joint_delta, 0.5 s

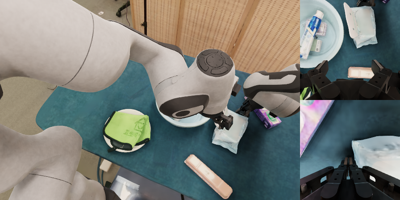R joints -20 38 23 -115 4 149 46, 599 -184 22, -1 28 -96, -99 11 4, 1. L joints -73 -15 36 -149 19 151 -82, 380 -50 221, 21 -14 -97, -28 -96 8, 85. Camera 6 -4 823, 50 23 -83, 41 -91 0

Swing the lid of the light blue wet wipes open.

R478486518469512529486499
